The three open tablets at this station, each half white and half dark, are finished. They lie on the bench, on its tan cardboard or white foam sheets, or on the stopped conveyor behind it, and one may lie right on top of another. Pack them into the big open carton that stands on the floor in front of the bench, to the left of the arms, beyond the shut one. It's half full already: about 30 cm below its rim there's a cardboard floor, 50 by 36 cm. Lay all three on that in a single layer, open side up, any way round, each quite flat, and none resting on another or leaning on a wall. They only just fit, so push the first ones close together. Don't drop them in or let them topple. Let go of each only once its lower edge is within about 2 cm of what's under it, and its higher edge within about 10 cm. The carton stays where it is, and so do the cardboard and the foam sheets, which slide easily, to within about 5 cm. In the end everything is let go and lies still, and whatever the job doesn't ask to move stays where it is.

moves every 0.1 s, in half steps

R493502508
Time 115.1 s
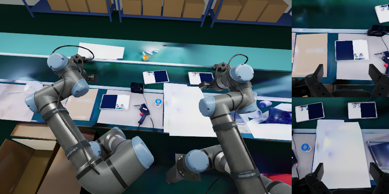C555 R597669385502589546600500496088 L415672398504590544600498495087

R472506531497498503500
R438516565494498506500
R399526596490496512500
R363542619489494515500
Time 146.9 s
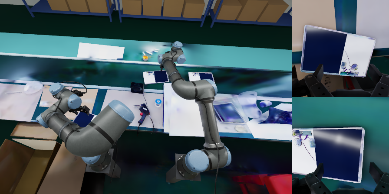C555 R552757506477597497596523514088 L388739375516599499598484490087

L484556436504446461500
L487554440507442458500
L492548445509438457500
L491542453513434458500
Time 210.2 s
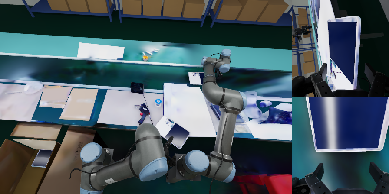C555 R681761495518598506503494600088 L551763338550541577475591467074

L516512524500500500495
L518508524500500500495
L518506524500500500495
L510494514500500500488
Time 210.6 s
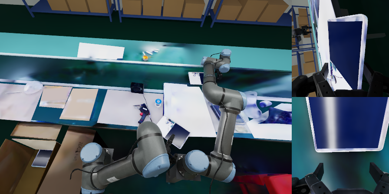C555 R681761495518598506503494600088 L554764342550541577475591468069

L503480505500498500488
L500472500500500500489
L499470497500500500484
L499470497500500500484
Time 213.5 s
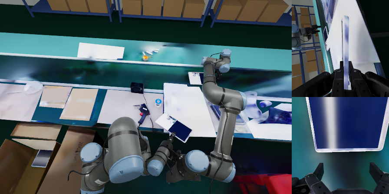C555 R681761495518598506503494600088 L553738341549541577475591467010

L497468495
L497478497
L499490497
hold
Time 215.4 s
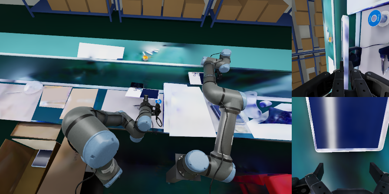C555 R681761495518598506503494600088 L503716401503546589496589454010

L272454593496450499490
L265458568494450498490
L266462540494450498490
L271466517496450499490
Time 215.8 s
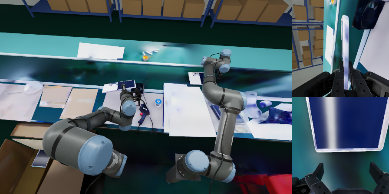C555 R681761495518598506503494600088 L461708415476549584511587453010

L280470495497452497490
L292474475497454497490
L309480460497456497490
L327484449499458497490
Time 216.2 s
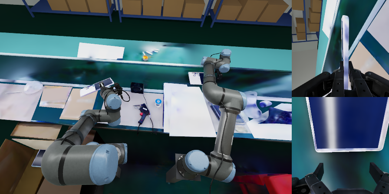C555 R681761495518598506503494600088 L419703410451551571528586457010

L349488441499460497490
L368490438499464497490
L391494439499468497490
L410496445499474497490
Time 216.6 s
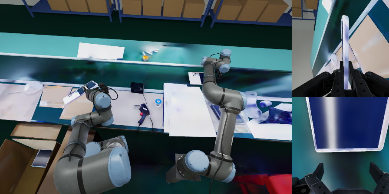C555 R681761495518598506503494600088 L395701400437552558538585464010

L431498451499480497490
L452500464499484497490
L472500477501490498490
L488502490
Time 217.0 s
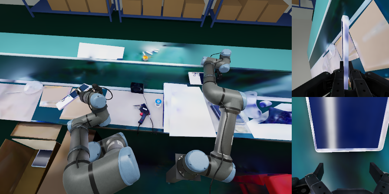C555 R681761495518598506503494600088 L388701394433553552542585467010

L497500497
hold
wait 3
L489502501500496500490
L461506498499484496490
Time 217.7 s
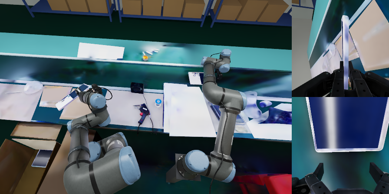C555 R681761495518598506503494600088 L386701393432554550543584468010

L414512494497468489490
L368518486498450480490
L327530469499434477490
L296540447501418477490
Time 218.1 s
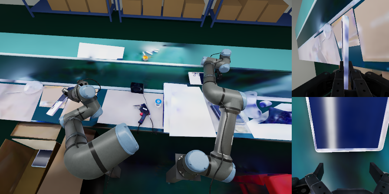C555 R681761495518598506503494600088 L366704391427561531558579481010

L271552414501406477490
L258562381501398477490
L256574341501392477490
L266584304502388482490
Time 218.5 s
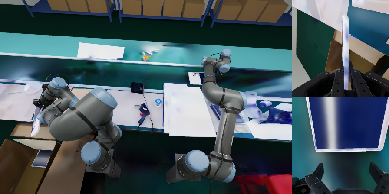C555 R681761495518598506503494600088 L318717367434573480567569529010

L356556363501428490490
L370562345499430491490
L375574310497422491490
L388566327498430493490
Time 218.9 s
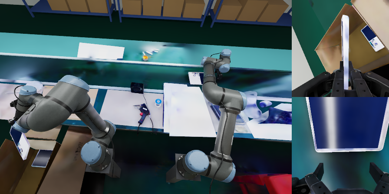C555 R681761495518598506503494600088 L292730335457576451549565558010

L416568325497434497490
L429576304495432496490
L419600234491410495490
L454590264491424495490
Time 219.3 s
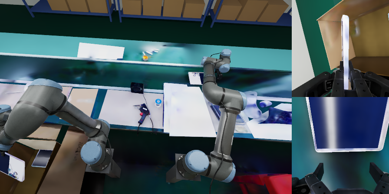C555 R681761495518598506503494600088 L279744298485574435520567572010

L478578302491438495490
L492560349493454496490
L497538407496472499490
L500516458498488499490
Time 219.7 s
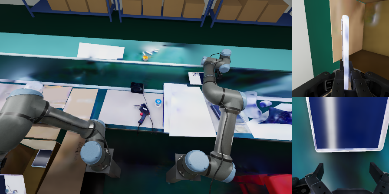C555 R681761495518598506503494600088 L277754273504572431502569572010

L501504490
hold
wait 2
L492508498
L474536496
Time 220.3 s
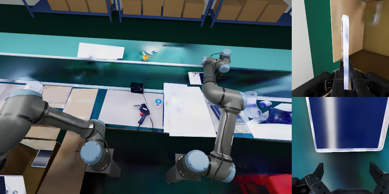C555 R681761495518598506503494600088 L276756272505572431502570572010

L450576493498500499490
L430618491496500501490
L421656490
L423690491494500500490
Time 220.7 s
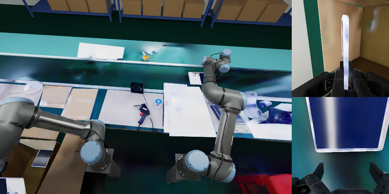C555 R681761495518598506503494600088 L264778270505570429501571570010

L435714493494500500490
L452726493492500500490
L472728496
L492714498494500500490
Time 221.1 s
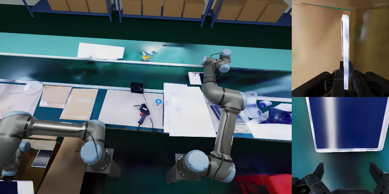C555 R681761495518598506503494600088 L256813269506567426502574568010

L506688500
L514646502
L512592502498500499490
L506540502
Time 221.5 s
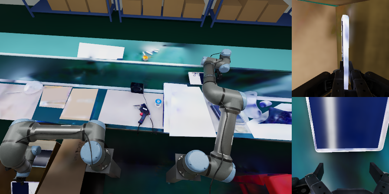C555 R681761495518598506503494600088 L258843269506566425501575566010

L500508500
hold
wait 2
L501512503496500501490
L501522503491500501490
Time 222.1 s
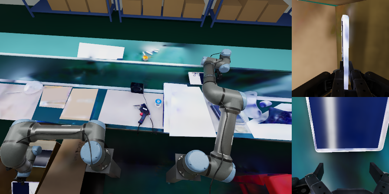C555 R681761495518598506503494600088 L258844269506564424501576565010

L499532504489500501490
L499530502489500501490
L499530504489500501490
L501530503489502501490
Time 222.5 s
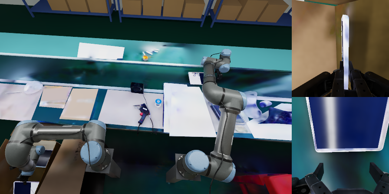C555 R681761495518598506503494600088 L258849270505559419501581559010

L499530504489502501490
L499532502490502499490
L498524499496500501516
L502518494503500499515
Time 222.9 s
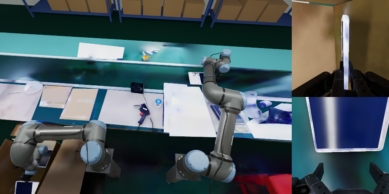C555 R681761495518598506503494600088 L257854270504555417501583555015

L501518498511500499522
L501526503515500498512
L500528506519500500513
L500528506519500500506
